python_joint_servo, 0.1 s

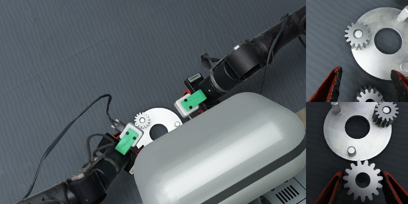R joints 7 133 -39 -36 -59 1, 239 -88 71, -3 55 -83, 100 5 0, 42. L joints 2 134 -34 64 67 -34, 241 84 59, 23 -53 -82, -92 -39 0, 59. Camera 169 62 1031, 13 -8 -99, -51 -86 0
right.servo_j([0.128, 2.319, -0.677, -0.636, -1.027, 0.020])
right.gripper.move(0.042)
left.servo_j([0.038, 2.332, -0.589, 1.112, 1.169, -0.588])
left.gripper.move(0.059)

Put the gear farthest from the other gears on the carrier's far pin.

right.servo_j([0.112, 2.356, -0.660, -0.668, -1.036, 0.060])
right.gripper.move(0.028)
left.servo_j([0.053, 2.310, -0.577, 1.118, 1.167, -0.586])
left.gripper.move(0.060)
